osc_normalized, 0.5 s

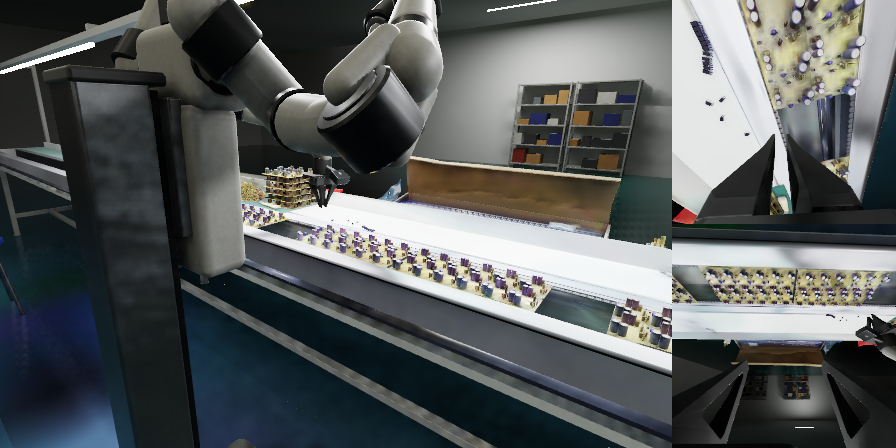R 274 -245 313, 54 1 -84, -2 100 0, 89. L 454 113 76, 0 -1 -100, -96 27 0, 13. Camera -376 -634 334, 74 62 -28, 64 -77 0

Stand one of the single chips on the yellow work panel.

[0.000, 0.000, 0.000, 0.000, 0.000, 0.000, -0.98, 0.032, -0.007, 0.016, -0.003, 0.006, -0.011, 0.69]
